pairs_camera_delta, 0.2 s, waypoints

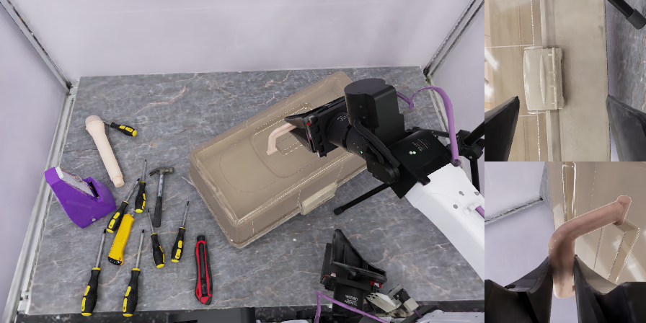R 103 -76 658, -38 -36 85, 30 82 48, 19. L 201 174 715, 26 -82 51, 3 54 84, 82. Camera 842, -1 -45 -89

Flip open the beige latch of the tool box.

R: position x=+0 y=-6 z=+0 rotation rx=+3.7 ry=-0.8 rz=+2.5 grip=-19 | L: position x=+0 y=+0 z=+0 grip=+1
